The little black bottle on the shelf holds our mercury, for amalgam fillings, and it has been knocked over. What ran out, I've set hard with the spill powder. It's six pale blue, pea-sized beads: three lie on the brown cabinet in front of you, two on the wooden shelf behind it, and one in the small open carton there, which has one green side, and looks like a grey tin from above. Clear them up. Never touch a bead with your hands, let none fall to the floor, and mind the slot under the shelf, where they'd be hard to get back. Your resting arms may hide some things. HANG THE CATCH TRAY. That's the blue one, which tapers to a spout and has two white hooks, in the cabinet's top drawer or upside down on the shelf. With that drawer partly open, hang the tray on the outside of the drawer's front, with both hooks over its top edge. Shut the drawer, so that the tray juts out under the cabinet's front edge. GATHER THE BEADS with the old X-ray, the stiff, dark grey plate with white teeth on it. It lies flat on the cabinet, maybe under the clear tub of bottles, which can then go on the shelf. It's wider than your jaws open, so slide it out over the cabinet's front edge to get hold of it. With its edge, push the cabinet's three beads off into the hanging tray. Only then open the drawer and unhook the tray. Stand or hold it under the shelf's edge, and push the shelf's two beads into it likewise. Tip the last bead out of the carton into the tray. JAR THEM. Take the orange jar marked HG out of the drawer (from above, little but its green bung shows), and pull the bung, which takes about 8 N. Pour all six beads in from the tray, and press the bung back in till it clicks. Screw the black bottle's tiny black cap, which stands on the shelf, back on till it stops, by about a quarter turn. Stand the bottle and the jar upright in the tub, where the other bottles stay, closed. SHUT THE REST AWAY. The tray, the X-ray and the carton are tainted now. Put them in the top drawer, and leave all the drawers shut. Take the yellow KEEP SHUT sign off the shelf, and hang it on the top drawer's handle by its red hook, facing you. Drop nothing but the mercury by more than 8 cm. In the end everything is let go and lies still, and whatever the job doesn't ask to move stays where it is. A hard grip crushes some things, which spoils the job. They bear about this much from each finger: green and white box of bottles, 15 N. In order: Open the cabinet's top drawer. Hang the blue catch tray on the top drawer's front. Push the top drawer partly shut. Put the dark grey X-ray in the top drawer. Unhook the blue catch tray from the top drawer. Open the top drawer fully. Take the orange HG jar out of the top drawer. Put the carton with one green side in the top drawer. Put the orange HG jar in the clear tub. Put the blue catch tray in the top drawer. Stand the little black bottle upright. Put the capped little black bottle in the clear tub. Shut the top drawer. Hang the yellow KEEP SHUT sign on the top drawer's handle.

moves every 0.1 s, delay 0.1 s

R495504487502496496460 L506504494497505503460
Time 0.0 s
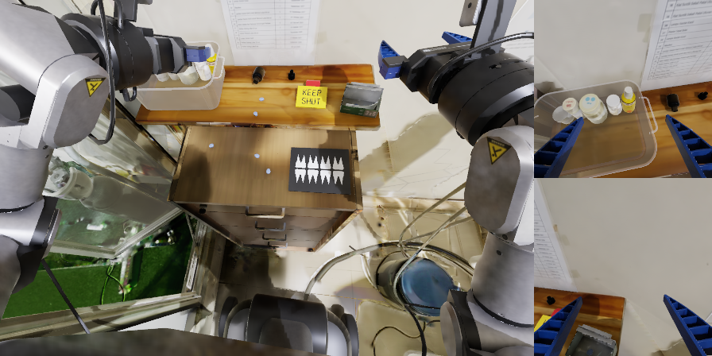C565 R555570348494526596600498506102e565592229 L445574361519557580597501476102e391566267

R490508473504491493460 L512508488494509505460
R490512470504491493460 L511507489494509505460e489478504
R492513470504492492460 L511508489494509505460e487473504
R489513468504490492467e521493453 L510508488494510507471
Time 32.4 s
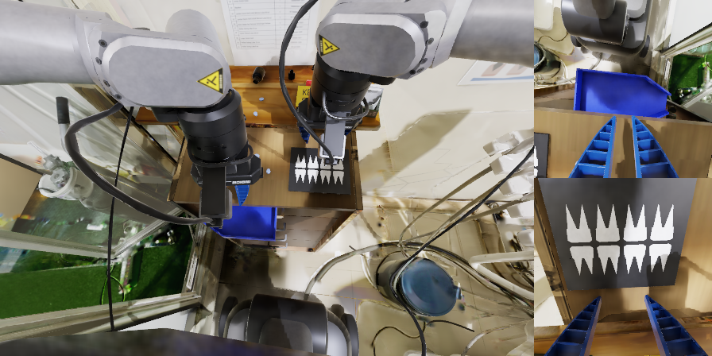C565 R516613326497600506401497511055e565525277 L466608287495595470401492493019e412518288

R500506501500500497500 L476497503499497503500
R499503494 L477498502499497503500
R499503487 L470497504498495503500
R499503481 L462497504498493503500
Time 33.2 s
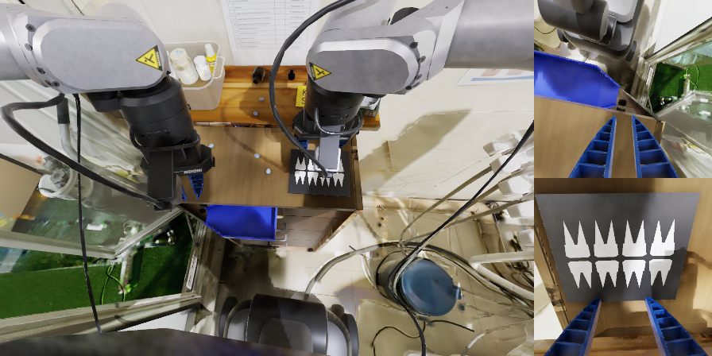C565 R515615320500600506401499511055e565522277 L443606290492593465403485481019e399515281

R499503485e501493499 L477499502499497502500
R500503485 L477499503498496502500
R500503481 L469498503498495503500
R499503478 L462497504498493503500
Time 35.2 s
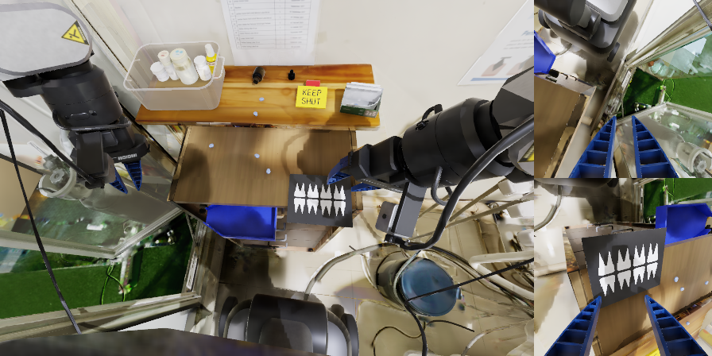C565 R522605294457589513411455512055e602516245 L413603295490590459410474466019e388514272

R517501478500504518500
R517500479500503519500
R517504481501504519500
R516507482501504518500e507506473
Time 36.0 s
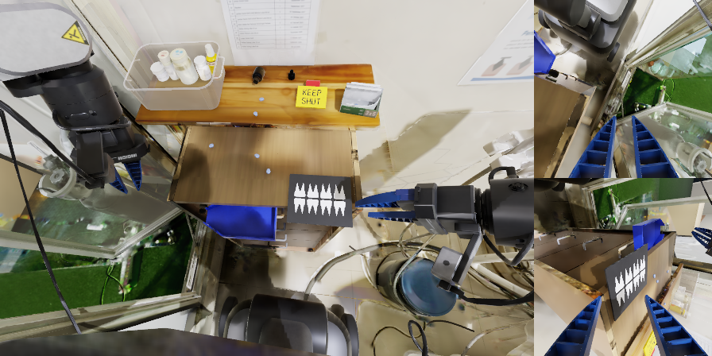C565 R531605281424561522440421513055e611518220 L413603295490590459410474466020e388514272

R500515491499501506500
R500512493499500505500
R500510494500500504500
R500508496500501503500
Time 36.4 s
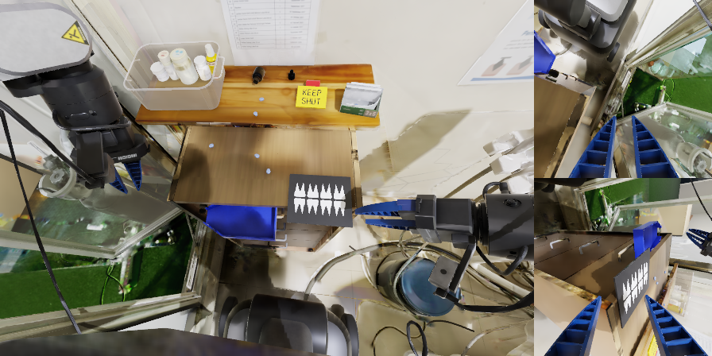C565 R531610279420555522446416513055e611522220 L413603295490590459410474466020e388514272

R499507495499501503500
R499507495500500504500
R499507495500500504500
R500505497
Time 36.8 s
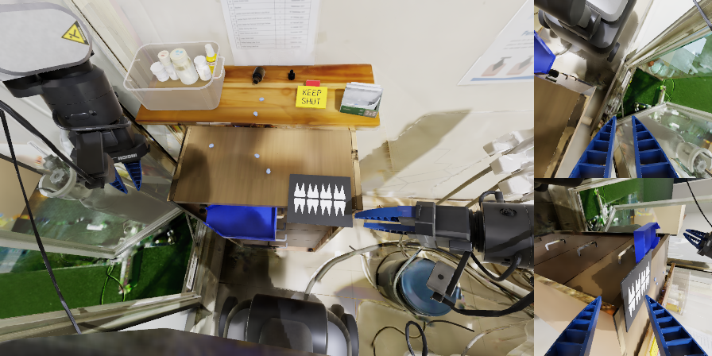C565 R531612278417551523450414512055e612525220 L413603295490590459410474466020e388514272

R499502498
hold
hold
hold
R494501500500500501478
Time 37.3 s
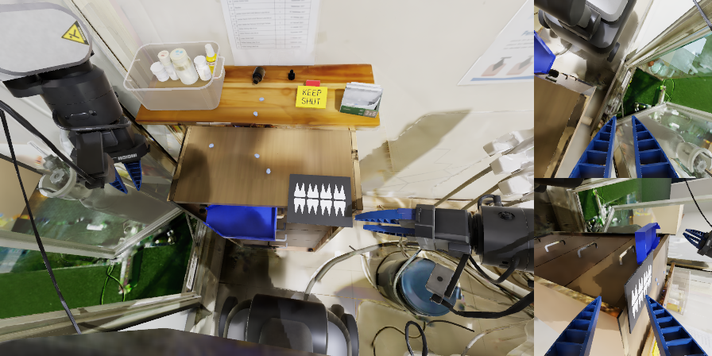C565 R531613277417550523451414513055e612527220 L413603295490590459410474466020e388514272

R490503501500500500478
R485504501500500500488
R483503501
R484502501
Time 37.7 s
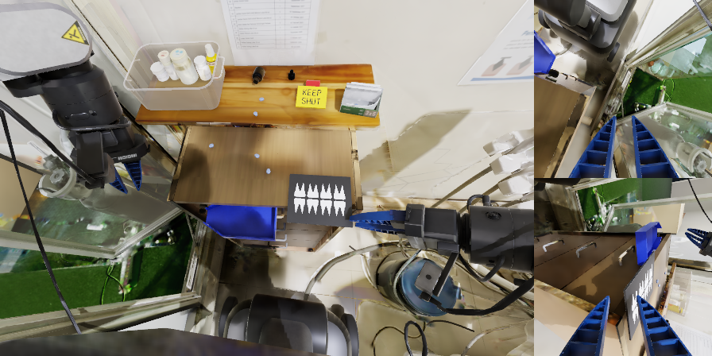C565 R528615278417551524451414513034e611529221 L413603295490590459410474466020e388514272

R490500501
R492500500
R492501500
R491501500
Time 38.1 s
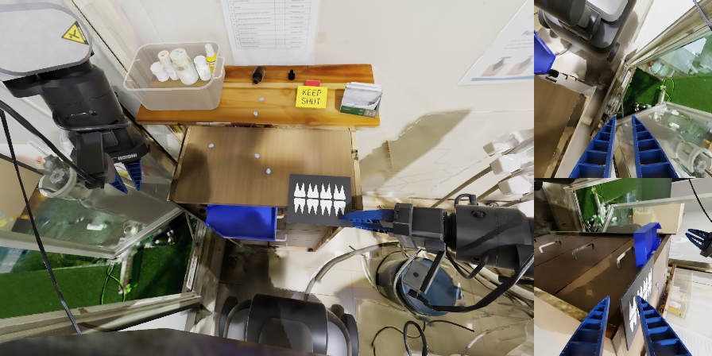C565 R524616279417550524451414513034e611531223 L413603295490590459410474466020e388514272

R491500500
R491500500
R491500500
R494500500
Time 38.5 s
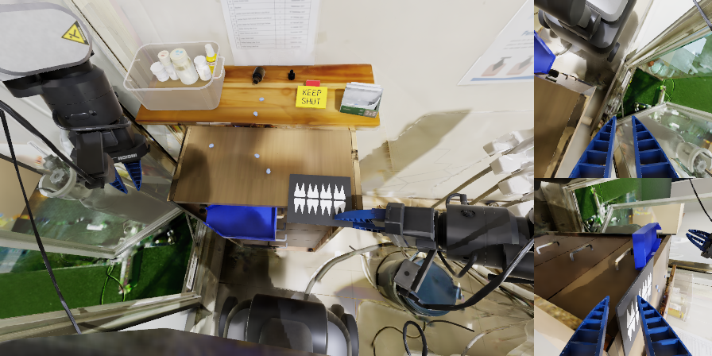C565 R521616280417550524451414513034e611533224 L413603295490590459410474466020e388514272

R497500499
hold
hold
hold
R499499499499499500466
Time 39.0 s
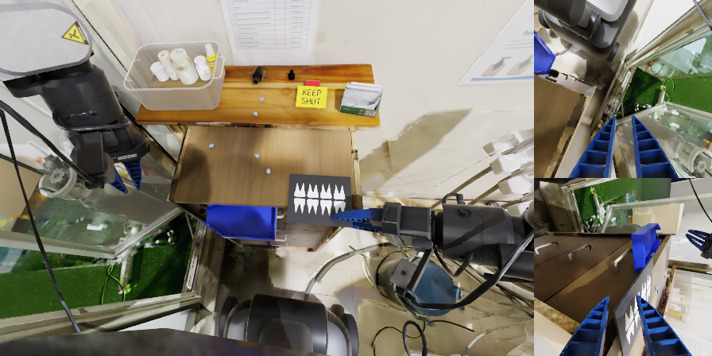C565 R520616280417550524451414513034e611533224 L413603295490590459410474466020e388514272

R499499499500499500466
R499499501500500500480
R501502500499501500482
R501502500500500500482
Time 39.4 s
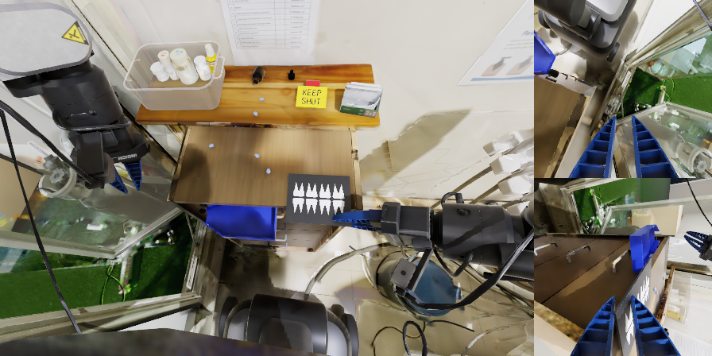C565 R520616279416550523452413513019e611533225 L413603295490590459410474466020e388514272

R501502500500500500482
R502499500
R501497500
R500488500
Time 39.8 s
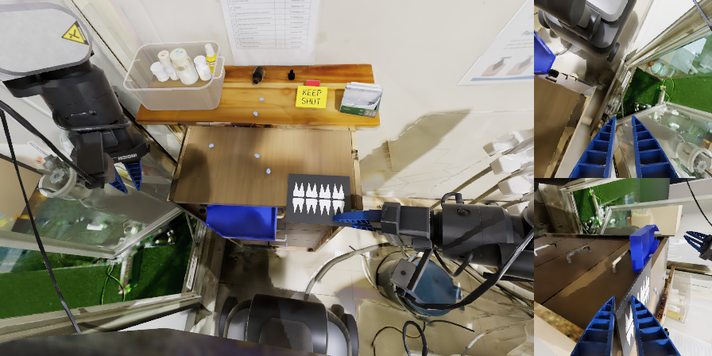C565 R520615279416550523452413513019e611532224 L413603295490590459410474466020e388514272

R498481501
R499464501501500500484
R499451501501500500486
R496453505502495496490
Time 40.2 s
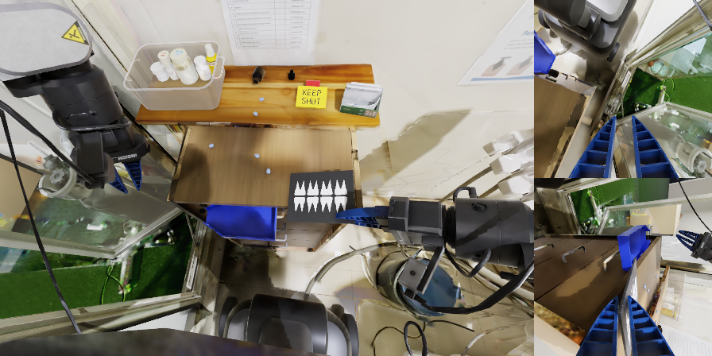C565 R520605279417550523452413514008e611526223 L413603294490590459410474466020e388514272

R492460508504490493500
R487466512506486492500
R485471513506485491500
R483476517506485490500
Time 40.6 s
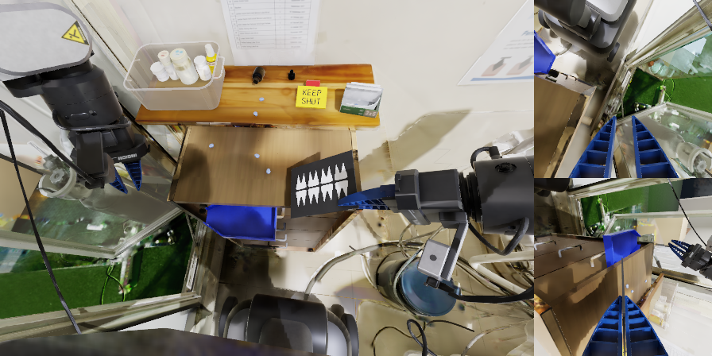C565 R517592282420558514442419505003e609517225 L413603294490590459410474466020e388514272

R482478519506485490498
R478482524506485490498
R476485528505485490498e480511548
R482490518504490495498e486510532
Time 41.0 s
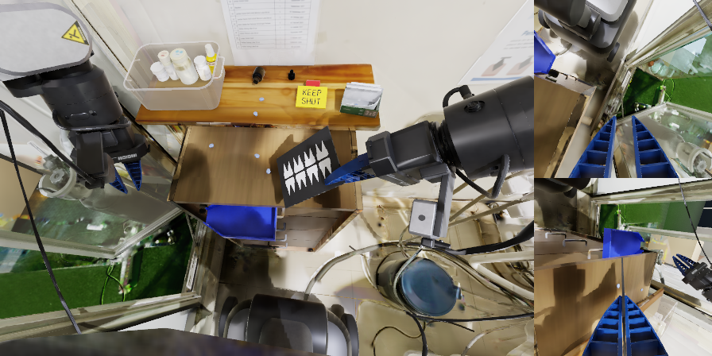C565 R511586290429570502430429488003e605517239 L413603294490590459410474466020e388514272

R482490518503492497498
R484495518502491494498
R481492521503491494498
R489495511502494496498
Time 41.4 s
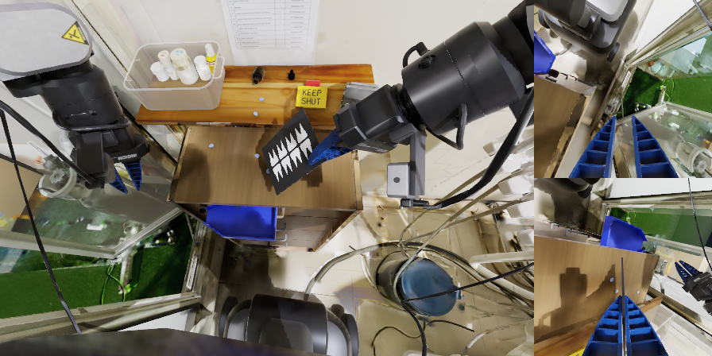C565 R505584297434575497428435478003e599519251 L413603294490590459410474466020e388514272

R491496508502495497498
R492497508501495497498
R491495509501495497498
R493496507501496498498
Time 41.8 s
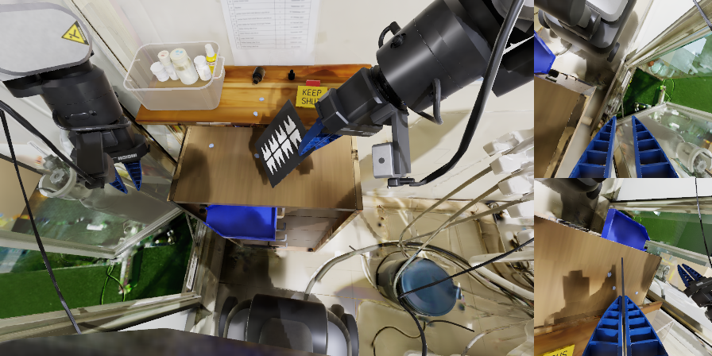C565 R501583302438578493426439471003e593519258 L413603294490590459410474466020e388514272

R493496506501496498498
R494497505501497498498
R494497505502497498498
R495497504501497498498
